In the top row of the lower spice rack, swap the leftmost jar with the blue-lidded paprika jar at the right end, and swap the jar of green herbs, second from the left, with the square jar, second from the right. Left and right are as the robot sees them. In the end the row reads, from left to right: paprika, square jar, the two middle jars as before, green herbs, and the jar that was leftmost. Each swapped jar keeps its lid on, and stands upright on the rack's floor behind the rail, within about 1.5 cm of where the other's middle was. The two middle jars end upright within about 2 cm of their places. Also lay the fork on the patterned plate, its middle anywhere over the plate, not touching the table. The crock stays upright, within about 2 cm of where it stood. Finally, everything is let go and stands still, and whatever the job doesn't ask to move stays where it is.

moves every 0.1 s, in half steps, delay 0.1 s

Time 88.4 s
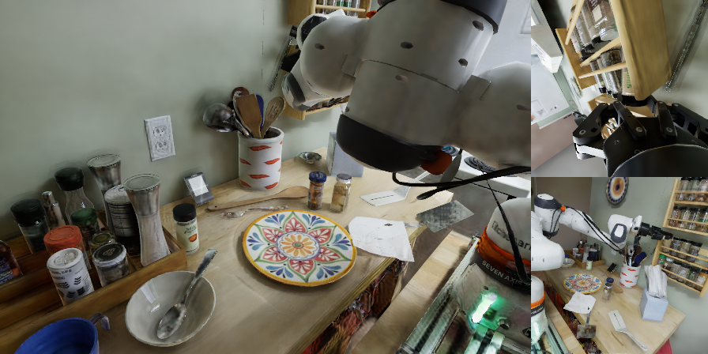C527 R538507505512504599406468513051e541512336

R515478474531498518490
R516476476531500518490
R516476476531500518490
R514476475531498518490
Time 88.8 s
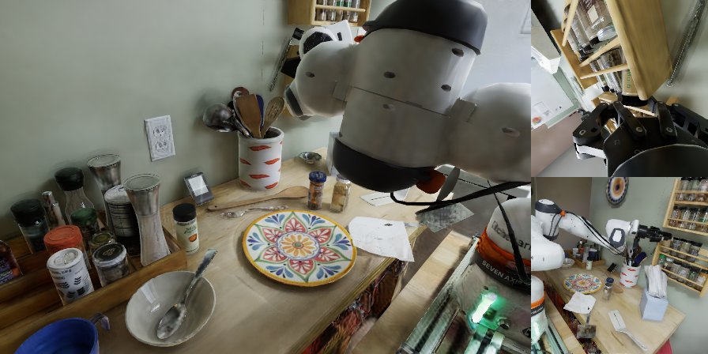C527 R540507504513498599409460511051e540517336

R517476474532498519490
R520476470533498523490
R522476465534498525490
R526476459535498527490
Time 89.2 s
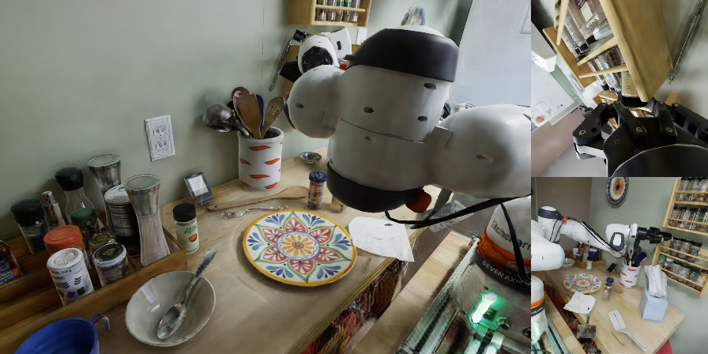C527 R540507504514489598411455507051e537526338

R500500500500500500490
R500500500500500500490
hold
hold
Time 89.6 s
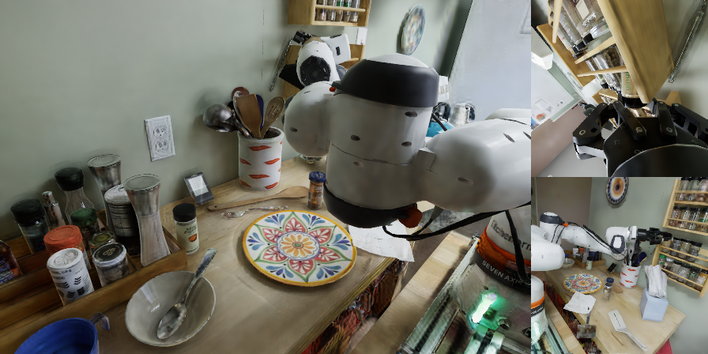C527 R540507504514485598411455506052e537531339

hold
R501500497497498503514
R501500497497498503507
R501500497497498503507
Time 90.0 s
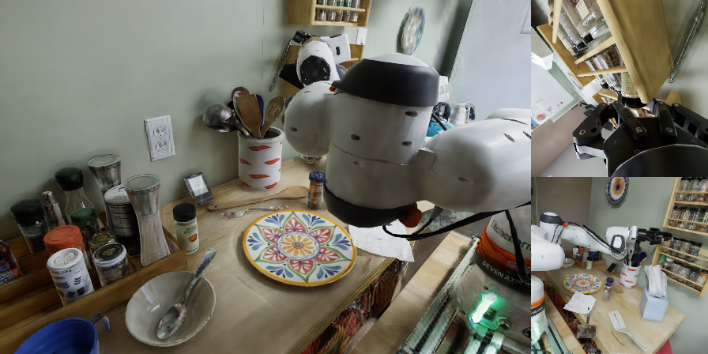C527 R540507504514486598411454506054e537531339

hold
R500496494
R498494494
R497494493
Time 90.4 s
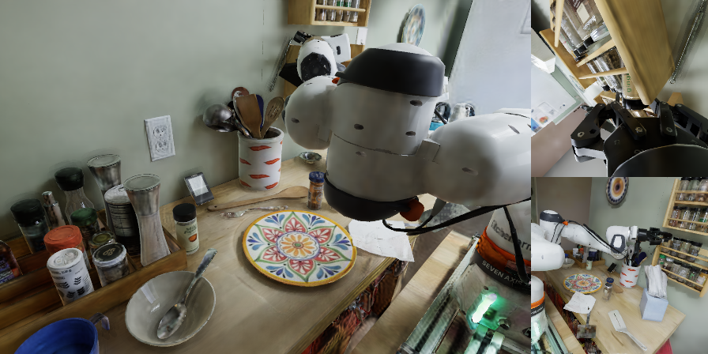C527 R540508505514488598412452507058e537529339

R500494494
R502494495
R503496497
R504498498
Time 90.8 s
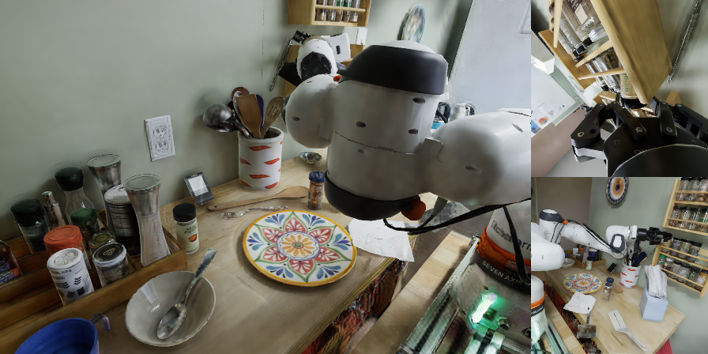C527 R540507504513488598412452506058e537528338

R502498499498500496500
R500500500495500493500
R498500501491500493500
R498500501488500492500
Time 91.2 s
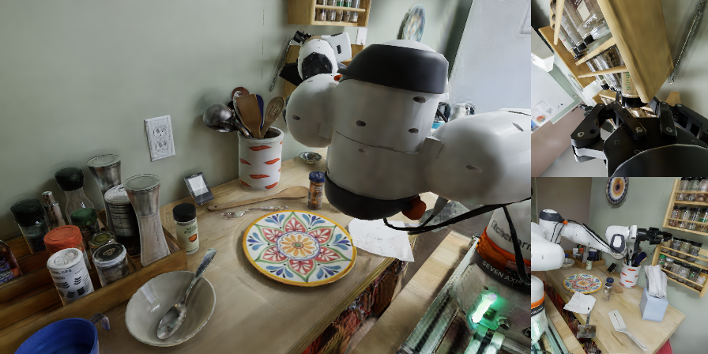C527 R540507504513488598411456507058e537526338

R498498501486498493500
R500496500484498492500
R501494502484498493500
R501492502486500493500
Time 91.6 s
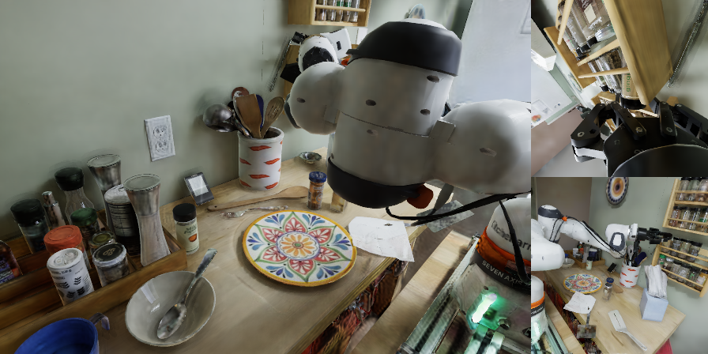C527 R539508504512493599409460508058e538522337

R503494501490500496500
R503494501493500499500
R503496501
R503496501
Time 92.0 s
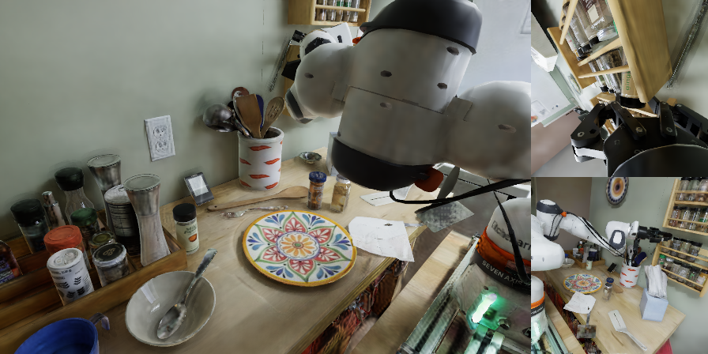C527 R539508504511497599408463509058e540516337

R503496501
R503496501
R503496501
hold
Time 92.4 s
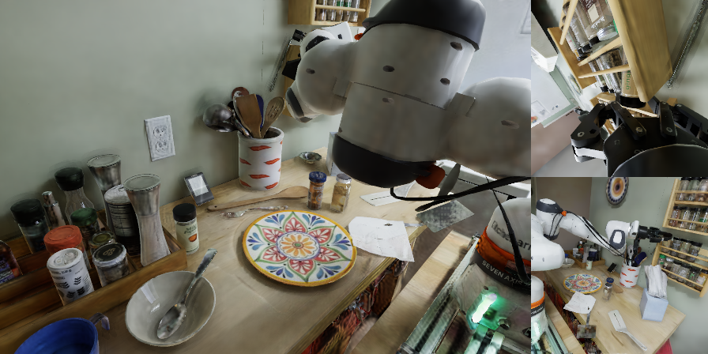C527 R539507504511497599408463509058e540515337

hold
hold
hold
hold
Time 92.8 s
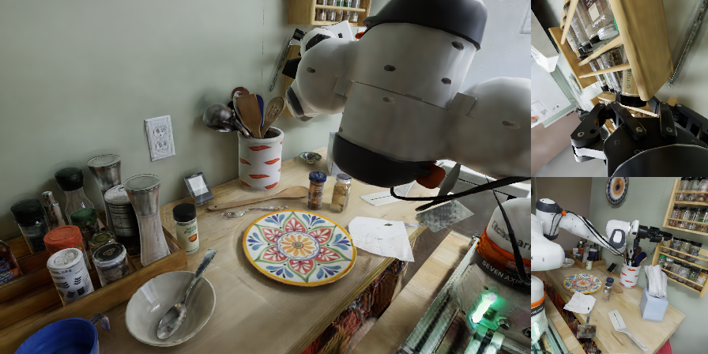C527 R540507504512498599408463510058e540515337

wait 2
R500500504
R501498508
R501498508500500500460
R501498508500500500460
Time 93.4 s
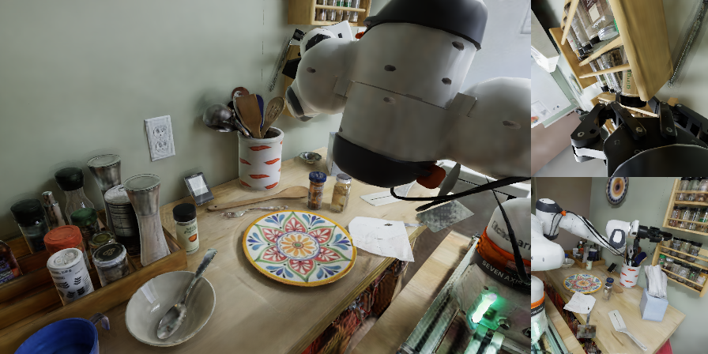C527 R540507504512498599408463510057e540515337

R500498506500500500460
R500498506502500499460
R500498506502500499460
R500498506502500499460
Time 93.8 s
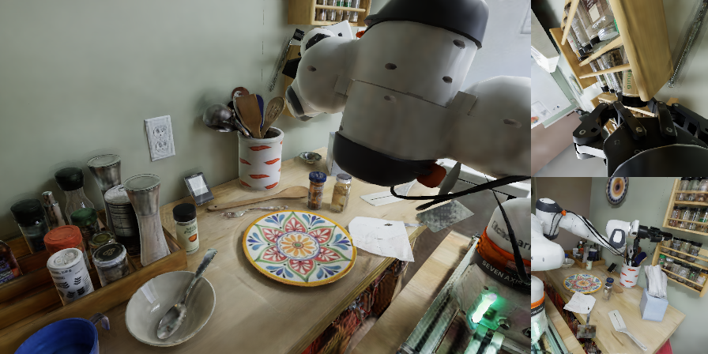C527 R540507504512498599408463510051e540515337

R500498506
R499498507
R498498505
R494498502
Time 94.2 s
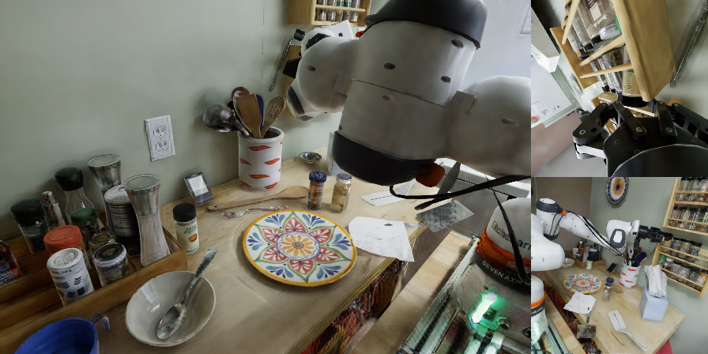C527 R540507505512498599408463511051e540515337

R492498501498500496490
R490496502495500493490
R490494502490500491490
R490492502487500490490
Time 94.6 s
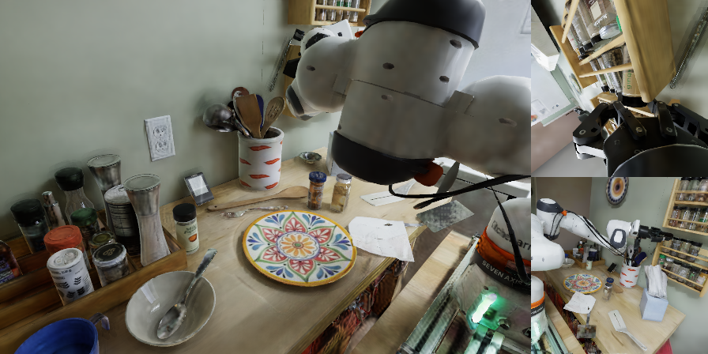C527 R540507506512499599407466511051e540514338

R490490502483500490490
R489488500483500490490
R490486497484498492490
R491482495484498492490
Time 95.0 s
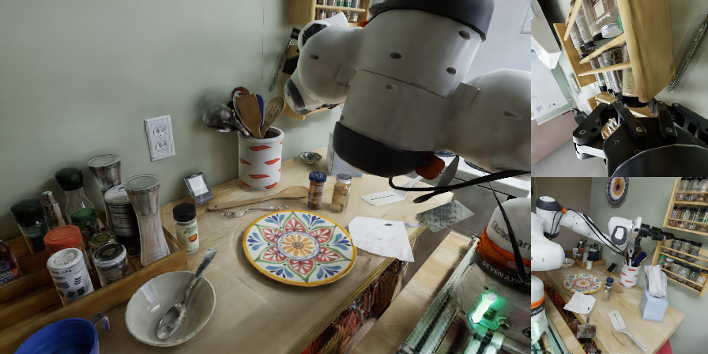C527 R539507507513503599405472513051e541512338

R495480493487498495490
R498478490488500496490
R500484489491500499490
R500490489
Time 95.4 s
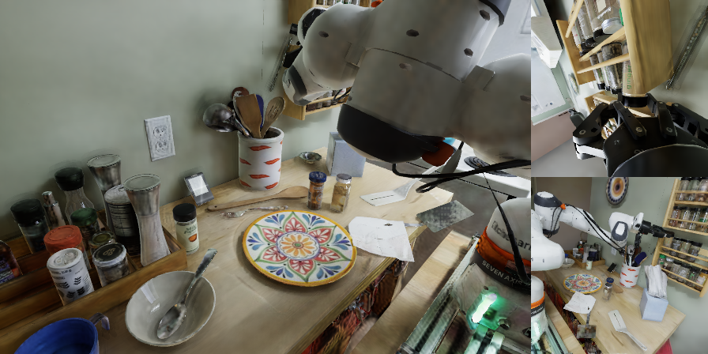C527 R538503507512508599404477514051e543507337

R501496491
R501498491
R501500491
R501500491
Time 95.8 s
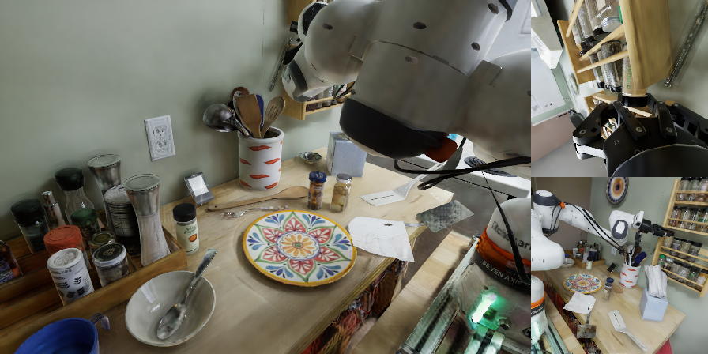C527 R538503507512509599404477514051e543506337

R501500493
R502500495
R500502496
R500502496
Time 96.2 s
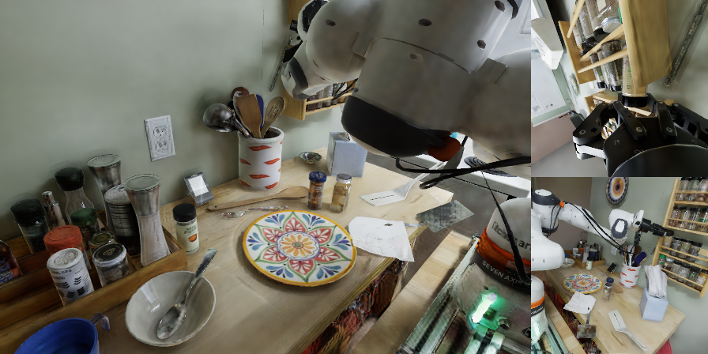C527 R538503506512510599404477515051e544505336

R501502497
R501502497
hold
hold
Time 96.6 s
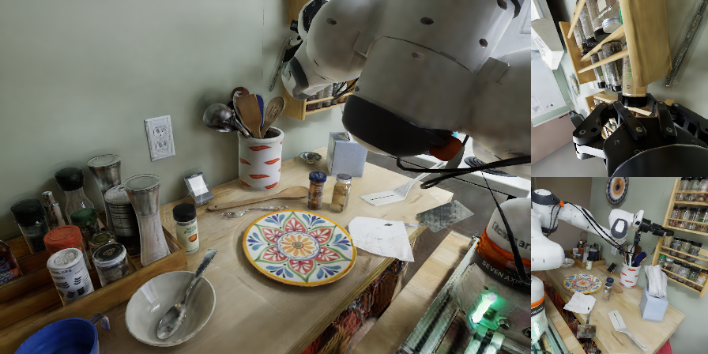C527 R538503506513511599404477515051e544505336

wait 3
R499500498505500502490
R501500497506500504490
R502498495509500507490
R504498494513500510490
R505500491513500512490
R505500491516500513490
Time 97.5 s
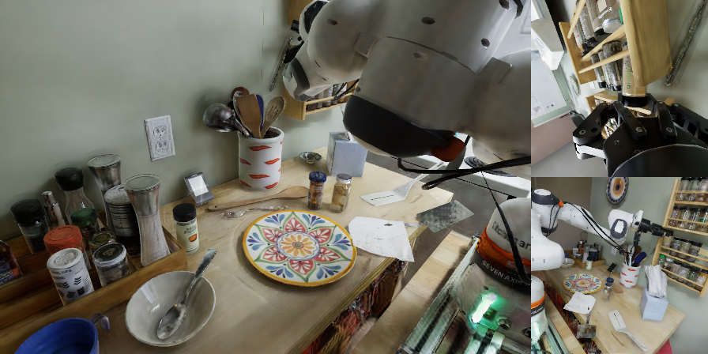C527 R539503505512509599404474514051e544505335

R505500491516500513490
R505500491519500514490
R504500490519502514490
R503500490521502513490
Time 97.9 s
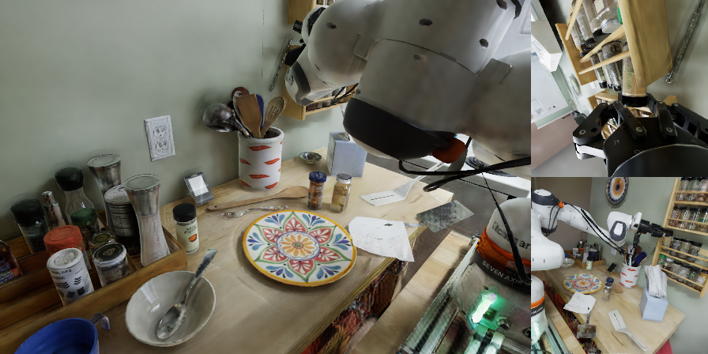C527 R540503504511506599406470512051e544506335

R503500490521502513490
R501498491521502513490
R501498493521502513490
R502498495521502513490
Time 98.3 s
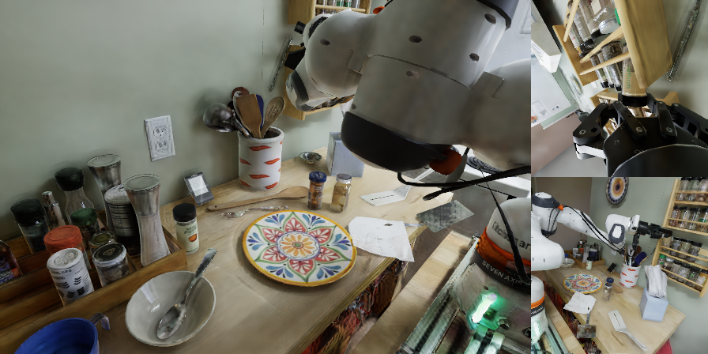C527 R541504503512501599408463511051e542510334

R502498495522500512490
R503498497522500512490
R503500497522500512490
R503498497521502513490
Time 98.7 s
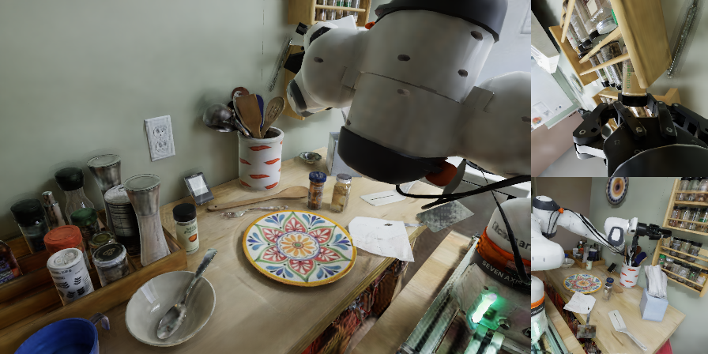C527 R541504502511497599409459509051e541513334

R503498497522502512490
R503498497522502511490
R503498497522500511490
R505498496522500512490
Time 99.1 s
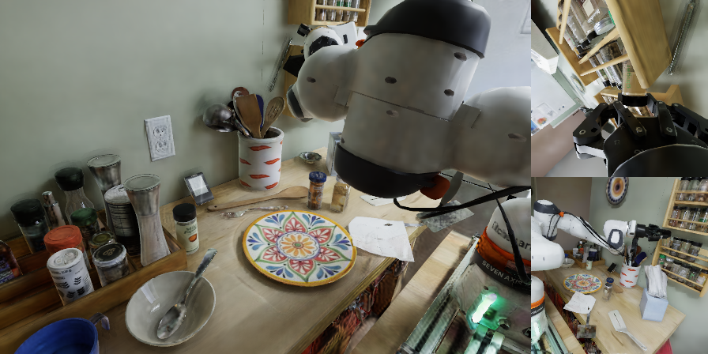C527 R542504501512492599412453507051e540518334

R505496496522500512490
R505496496522500512490
R507496495522500512490
R507496495522500512490
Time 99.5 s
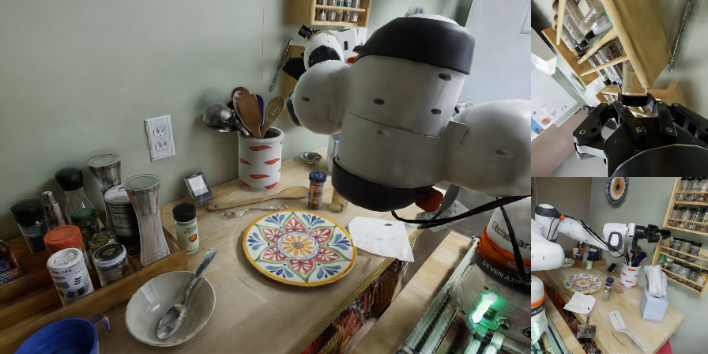C527 R543505500513488598414449505051e539522334

R508496493522500512490
R510494492522500511490
R511492489522500511490
R513490488522500511490e491578510
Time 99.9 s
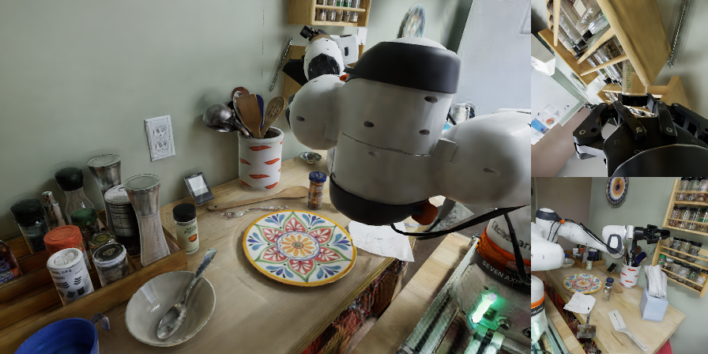C527 R544505499514484598417444503051e538528334

R510490492518500508490
R511488491517500506490
R513486488515500505490
R514482488515500505490
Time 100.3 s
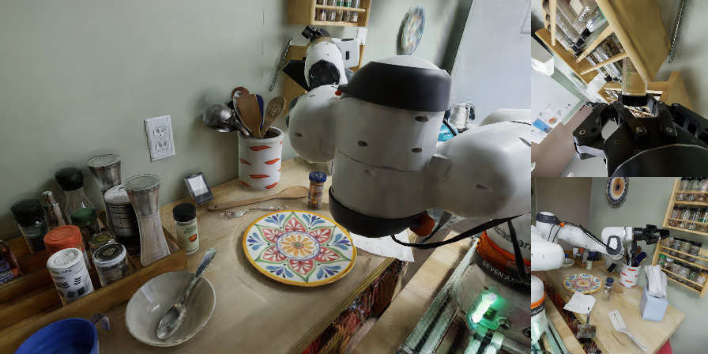C527 R545504497515480597419442500051e537532334

R516482487513502505490
R518480486512502504490
R519478484510502503490e500504500
R519478484510502503490e500496500
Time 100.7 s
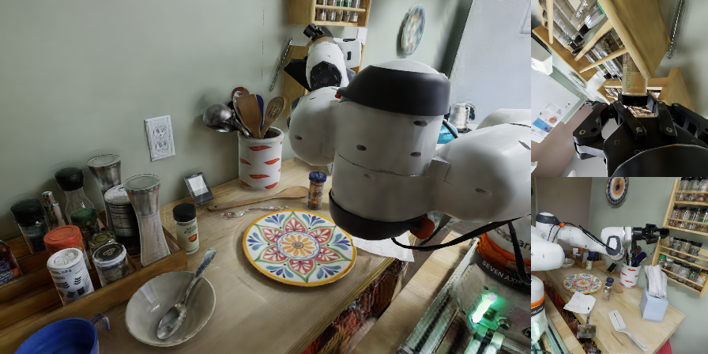C527 R546503496515478596420441499051e538532334

R519478484509502501490
R518484486
R519488488
R521488487
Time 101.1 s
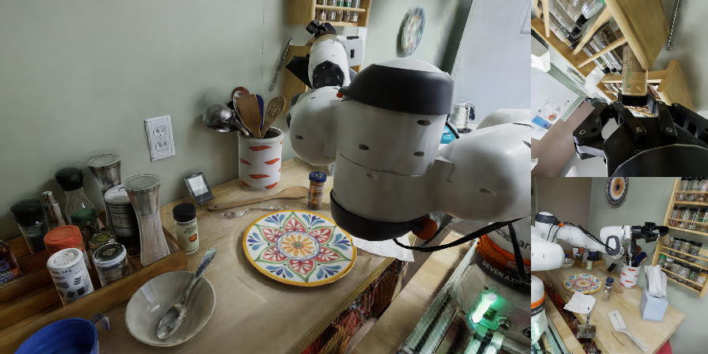C527 R547500494515475596419441497051e538531333

R523488486
R523492486497500499490
R522494485
R524496484494500496490e511460480
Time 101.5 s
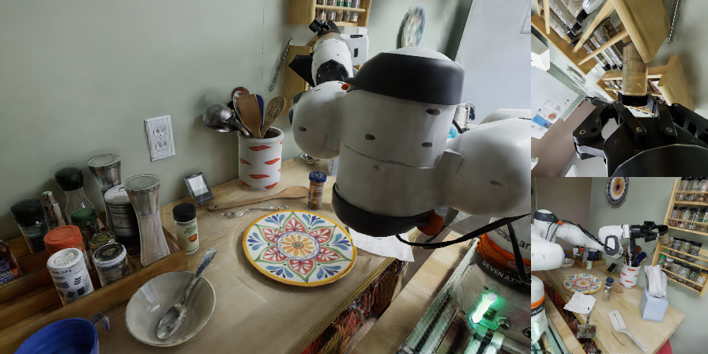C527 R549499492515475596419441497051e539528331

R519498488e509472485
R516498491
R514500497
R509500501
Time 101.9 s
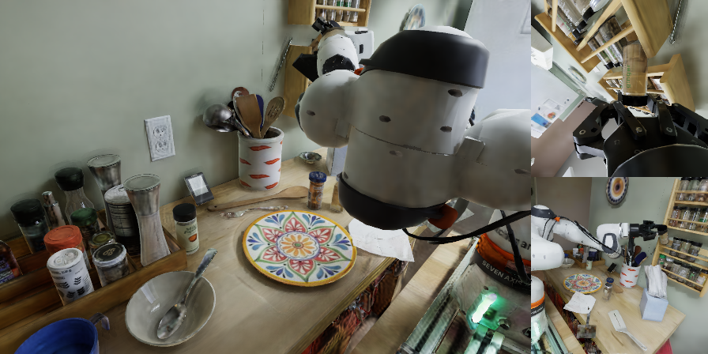C527 R550499491515478596418443499051e540524329

R507498501
R507496501
R505496502
R505498502
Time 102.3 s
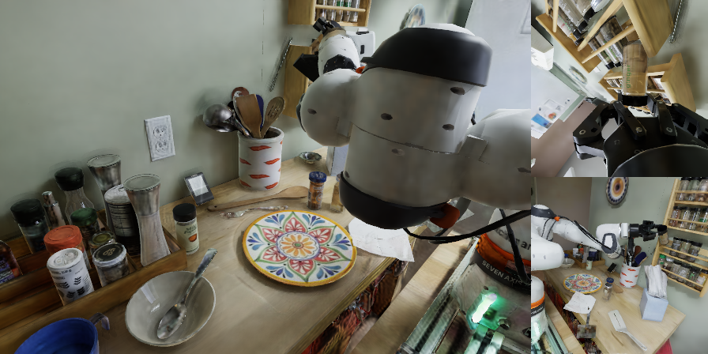C527 R551499490514478596418442499051e540524328

R503498503
R502498504
R502498504
hold
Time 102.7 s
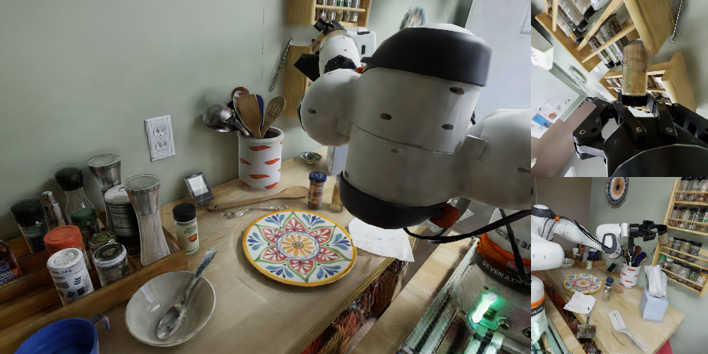C527 R552499490515477596419442499051e540524329

hold
hold
R496500502
R496500502
R496500502
R496500502
R496500502
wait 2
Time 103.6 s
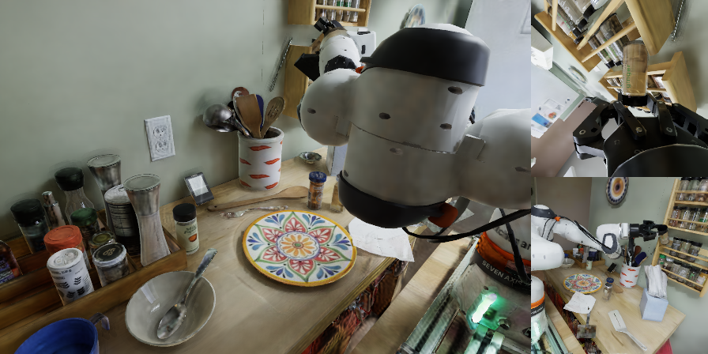C527 R551498490515477596418442499051e540524329

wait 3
R505500496495502498490
R508498493490504496490
R514496488480504493490
R521496483473506492490
R526500479466506490490e541424442
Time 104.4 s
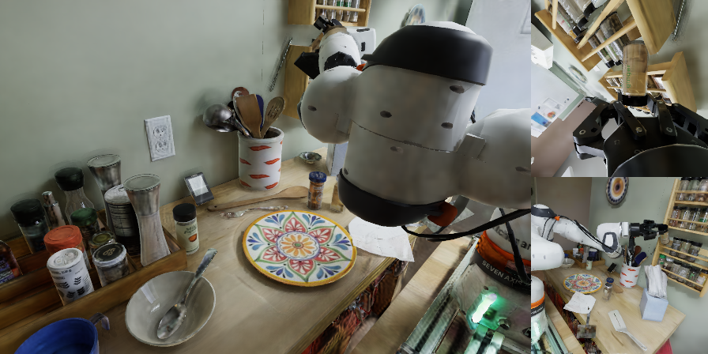C527 R552497491515479597417444501051e540522328

R530506477461506490490
R530512479457504490490
R531518481457504490490
R529522486457500490490
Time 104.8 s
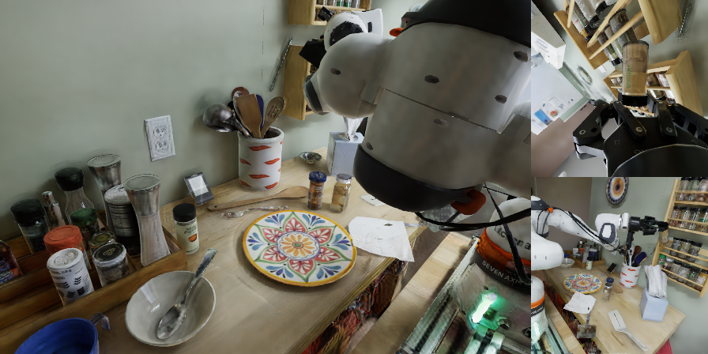C527 R555494489518494598415449512051e546512322

R527524491457498490490
R526526496457496490490
R525528498457496490490
R527530502454492488490
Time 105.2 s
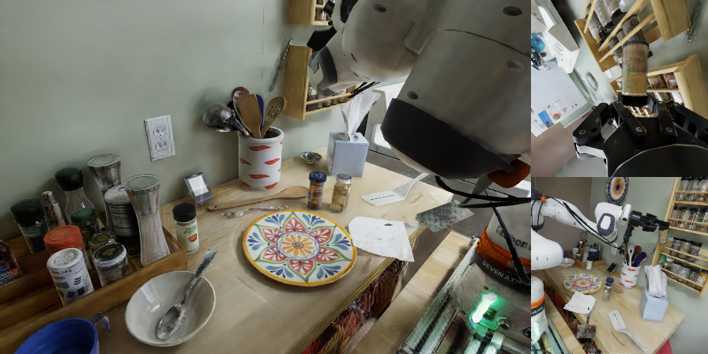C527 R558494489518507598413455519051e552502319

R526532505450490488490
R525536509445484488490
R526540515442478489490
R527548519440472490490
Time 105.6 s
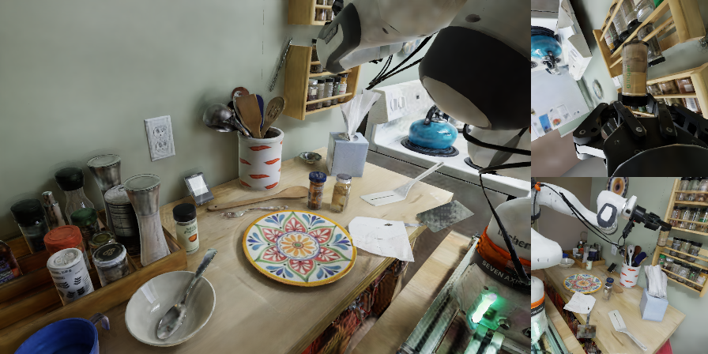C527 R565495489518525595410464526051e560490319

R529556523439468493490
R529568523439462495490
R527574519440458496490
R525584514445452499490
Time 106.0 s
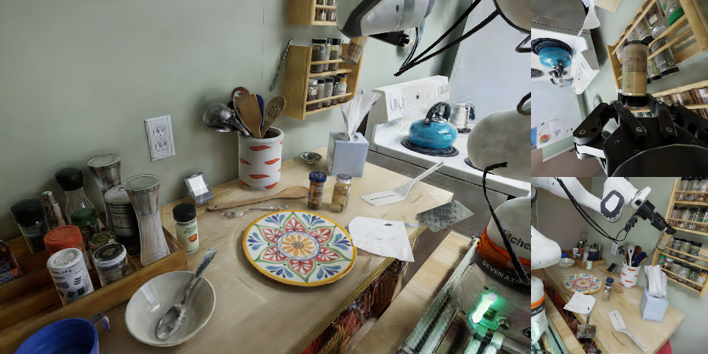C527 R575500493508550586406474524051e578473324

R525590507448448500490
R522600495456444503490
R518604486461442505490
R497582482472454505490
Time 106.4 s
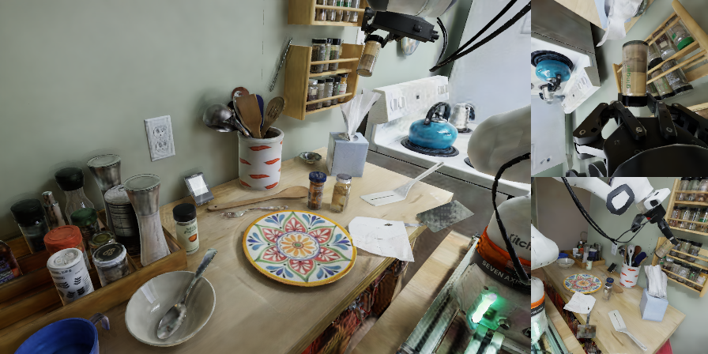C527 R585510495491567574403477509051e595462332

R491584471476452505490
R485586459481450508490
R478570457485456506490
R483578448489456509490
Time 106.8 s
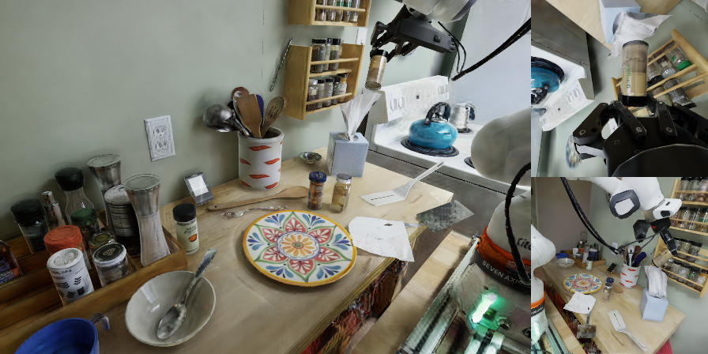C527 R589520494476572565404474493051e606459336

R482586440491452510490
R475574445493458509490
R473580440497456508490
R466582434500452511490
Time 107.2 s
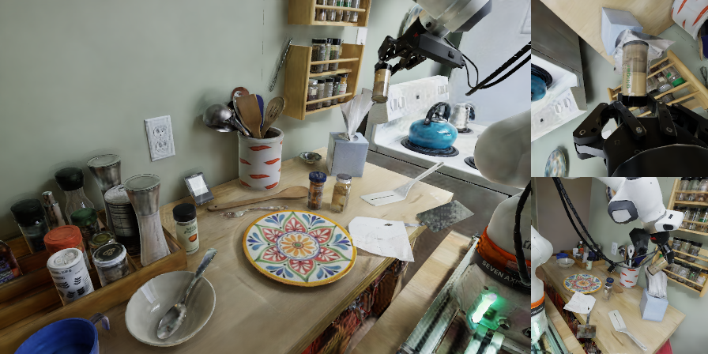C527 R593529490464572559407471480051e612458338

R460570439500456511490
R458574433503454512490
R453576428507452512490
R449564434507458512490
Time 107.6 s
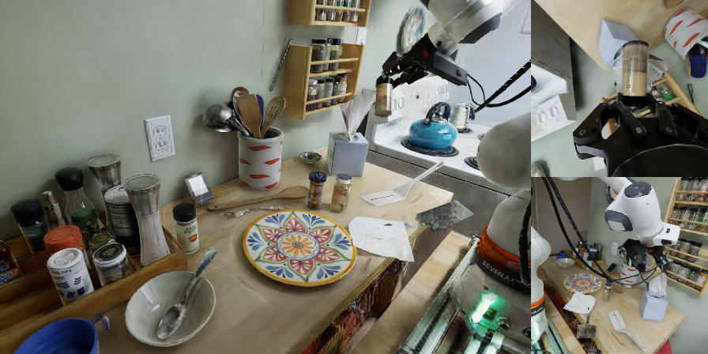C527 R593537484454571554412468465051e616457339

R445570429510456513490e541502500
R437570426512454514490e542500507
R438560432512458514490
R433564430515458515490
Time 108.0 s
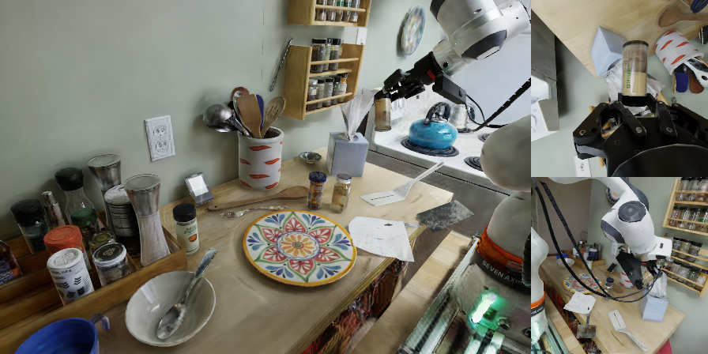C527 R590548477441565547421467448051e621457340

R428564430519456516490
R429556436518460517490
R426560435521458515490
R422560435524458516490
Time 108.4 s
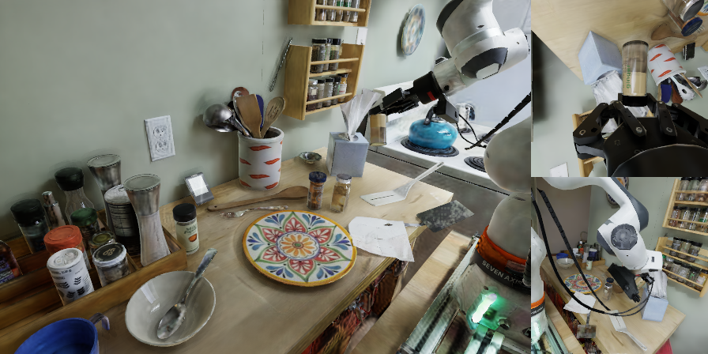C527 R586556471432560543431468435051e623457343

R425550442522462517490
R423550445524464516490
R424548447525464518490
R426544450525466518490
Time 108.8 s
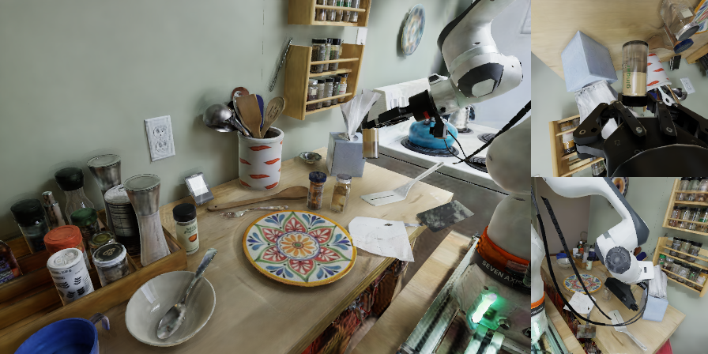C527 R579566465422551536445473421051e623456351

R430540455524470516490
R437536461523472514490
R438530465521474515490
R441526468522476517490
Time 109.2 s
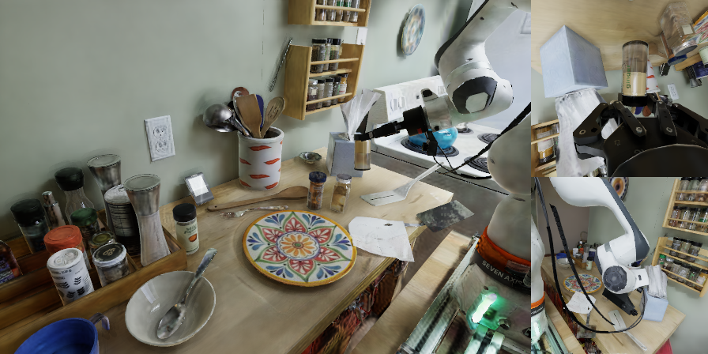C527 R574573460416545531456478413051e621456359

R443524471522478517490
R447524476524478516490
R449526480524478516490
R453524485522480517490
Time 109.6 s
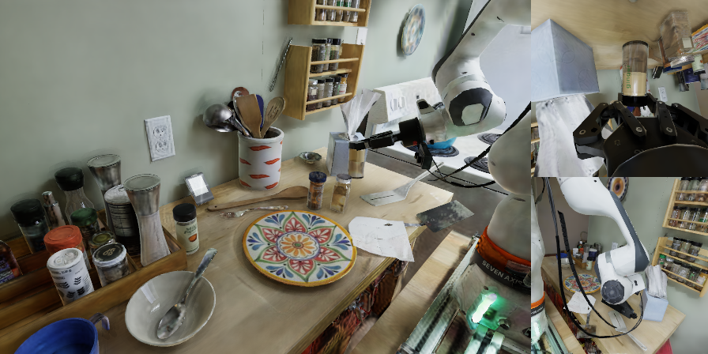C527 R570578457412539527465485408051e619458368

R456524488522480517490
R459524491519482516490
R465522493519484516490
R467522494514490514490
